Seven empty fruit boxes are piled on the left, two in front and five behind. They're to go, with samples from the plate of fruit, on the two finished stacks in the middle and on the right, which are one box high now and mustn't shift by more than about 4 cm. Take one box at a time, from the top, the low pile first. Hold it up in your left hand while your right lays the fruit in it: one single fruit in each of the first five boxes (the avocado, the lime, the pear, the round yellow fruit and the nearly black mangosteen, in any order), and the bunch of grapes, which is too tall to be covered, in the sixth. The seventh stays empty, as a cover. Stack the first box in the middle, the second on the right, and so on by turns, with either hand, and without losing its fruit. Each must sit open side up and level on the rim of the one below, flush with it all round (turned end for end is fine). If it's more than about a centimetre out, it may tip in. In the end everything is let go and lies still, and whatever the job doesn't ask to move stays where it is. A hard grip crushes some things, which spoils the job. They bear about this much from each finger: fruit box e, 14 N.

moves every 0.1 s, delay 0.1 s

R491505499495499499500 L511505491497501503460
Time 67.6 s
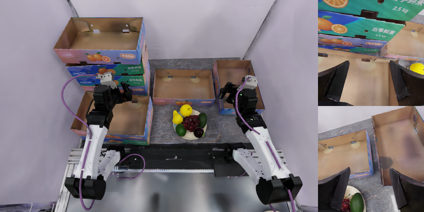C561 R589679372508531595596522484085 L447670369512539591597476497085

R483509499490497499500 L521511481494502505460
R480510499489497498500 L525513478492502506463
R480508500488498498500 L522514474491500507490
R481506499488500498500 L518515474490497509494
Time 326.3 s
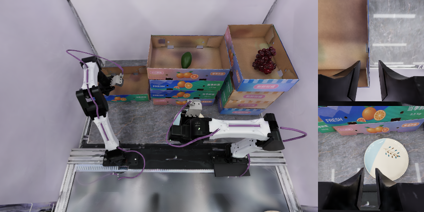C561 R529686335499553585599511495024 L414708393525597500501500400036

R515502500502500490500
R512501500501500493500
R509500499500500495500
R506500500499500497500
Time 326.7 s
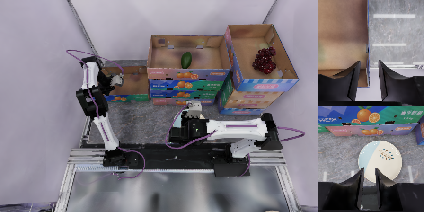C561 R532687336503550586600504494024 L414708393525597500501500400036

R503499500
hold
hold
hold
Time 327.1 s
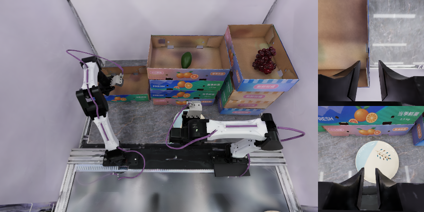C561 R533687336504550586600501494024 L414708393525597500501500400036

L501510501
L501521502
L502531501
L502535501
R498499499 L502535504
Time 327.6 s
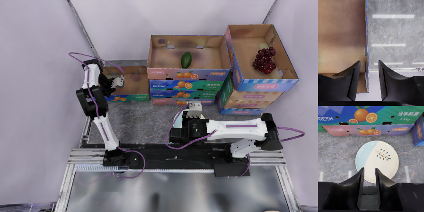C561 R533687336504550586600501494024 L414714392526597498501498400036

R498499499 L502532505
R498500499 L502523506
L502518505
L502515505
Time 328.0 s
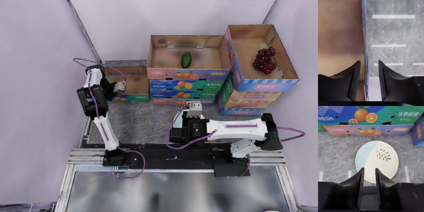C561 R533687336504550586600501494024 L414723392525597499500499400036

L503512502
L503509500
L503507499
L504507498
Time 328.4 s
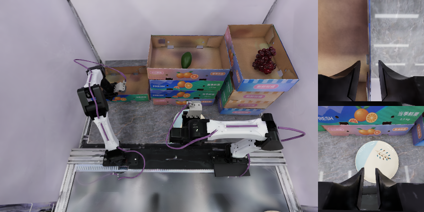C561 R533687335504550586600501494024 L414725394525597501500501400036

L504507497
L504507496497499499500
L503506496497499499464
L502505497498499500464
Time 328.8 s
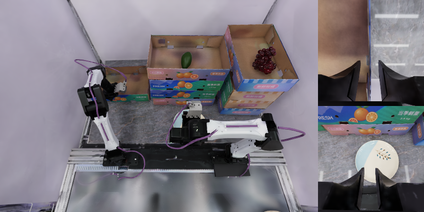C561 R533687335504551586600501494024 L414725394525597501500501400036

L501505498498500500478
L501504498
L501504499
L501504499
L501499499
L501493499
L500485499
L501477499
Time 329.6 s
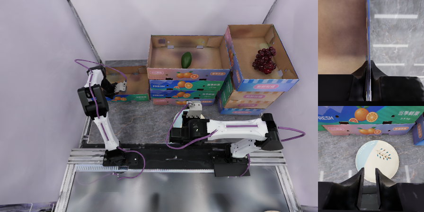C561 R533687335504551586600501494024 L414725393525597501501501400004

L500478499
L500480499
L498484501
L498486503
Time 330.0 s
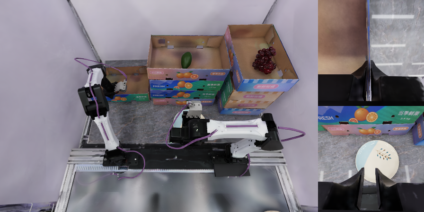C561 R533687335504551586600501494024 L415723392525597498501497400004

L497486503
L497486503
L497487504
L498490504
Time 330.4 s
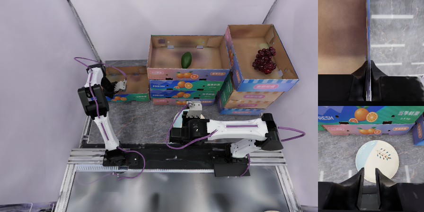C561 R533687335504551586600501494024 L415722392525597497501497400004

L498494503
L498496501
L498496501
L499496502
L500496502
L500496502
L500496502
L500496502
L500496501
L499497501
L499497501
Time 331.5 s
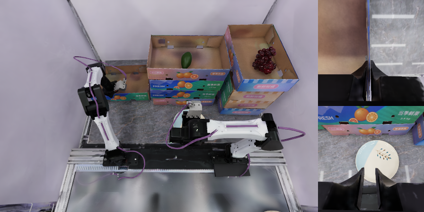C561 R533687335504551586600501494024 L415720393525597498501498400004

hold
hold
hold
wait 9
R500500499500500500522 L498495489
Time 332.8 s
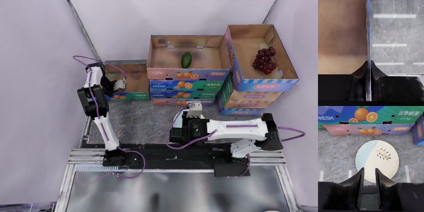C561 R533687335504551586600501494024 L415719393525597500501499400004

R500501498500500500522 L496488479501499500498
R500502497500500500516 L495486464500498500498
R500502497 L493484455500497500498
R499502497 L494489464
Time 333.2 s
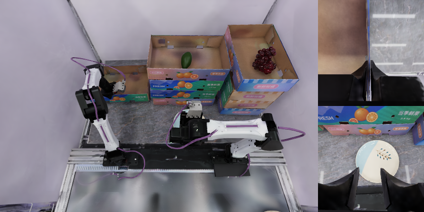C561 R533687335504551586600501494046 L415717389525597500501499400004

R499503496 L497494464500498501498
R499503495 L500499462499498501498
R500504495 L501501458497498501498
R500504495 L499496456498498502498
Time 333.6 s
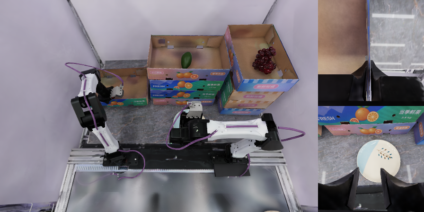C561 R532687335503551586600503494046 L414713375524597501503501400004

R501504496 L498494457499498502498
R501505495 L499496452498498502498
R502504496 L499499463497499501498
R502504496 L501501462496499501498
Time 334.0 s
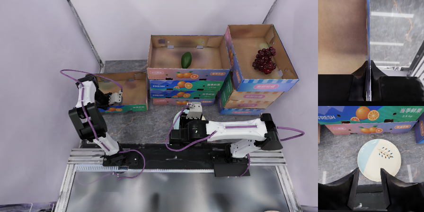C561 R532687334503551586600504494046 L414709363522597504505503400004

R502504496 L504503459494498501498
R502505495 L506504449493497501498
R502505495500500497500 L504502460494498501498
R502505496500500497500 L504501459494498502498
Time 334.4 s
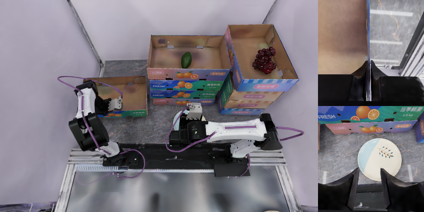C561 R532688333503551586600504494046 L415708354520598504506503400004

R503504496 L505503456493498502498
R502504495 L507505447491498502498
R502504495 L506502443491498502498
R502504495 L505501443491498502498
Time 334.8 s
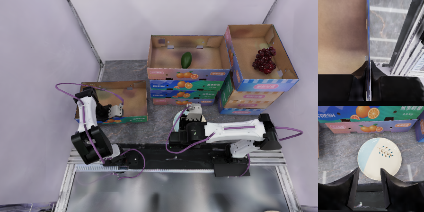C561 R532688333503551586600504494046 L417706341516599506508504400004

R502504495 L504503442490498502498
R503504496 L504505455489499500498
R502504495 L505506455489500501498
R502504495 L507506453489501501498
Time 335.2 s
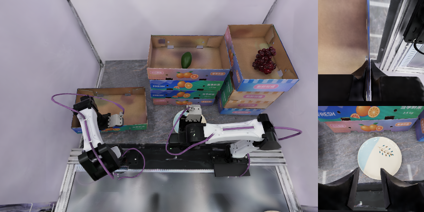C561 R531689332503551586600504494046 L417704328511599505510504401004

R503504495 L507507456489500500498
R503504495 L510506460490502500498
R503504495 L512508468490503498498
R503504495 L517512476491505496498
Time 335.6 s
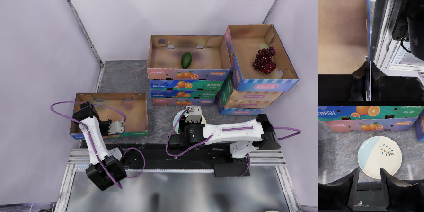C561 R531689331503551586600504494046 L419703319507600505509504401004

R502505494 L520513483491505494498
R503504494 L528512492493506493498
R503504494 L535512496493505491498
R503503495 L542511497494502490498
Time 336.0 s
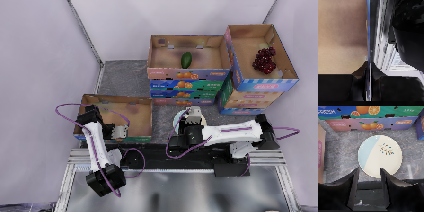C561 R531690330503551586600504494046 L424705316508600503500503400004

R503503496 L544511496494498490498
R503503496 L544510495494494491498
R503503496 L543510496495492492498
R503504496 L542509497495491493498
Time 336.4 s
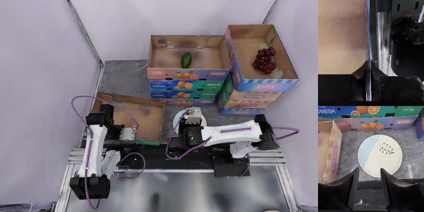C561 R531690329503551586600504494046 L436706316515599502489503401004

R503504496 L542509498495490494498
R503504496 L543508498496490495498
R503503496 L544509499496490495498
R503503497 L533509499495489497498
